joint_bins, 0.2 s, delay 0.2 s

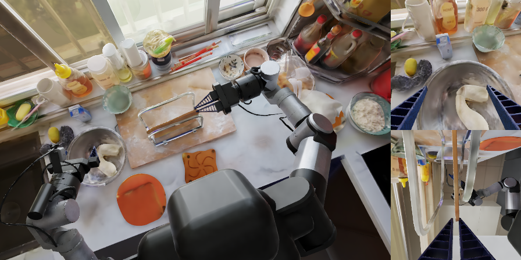R joints -41 -51 31 -57 -149 85 -19, 395 -131 217, 2 99 -11, -100 1 -7, 12. L joints -2 29 23 -125 48 74 101, 435 323 164, 77 -22 -60, -25 -97 2, 103. Camera 132 -9 1065, 22 -10 -97, -39 -92 0

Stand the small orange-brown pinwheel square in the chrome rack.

132 113 126 105 131 113 138 28 128 128 128 128 128 128 128 255
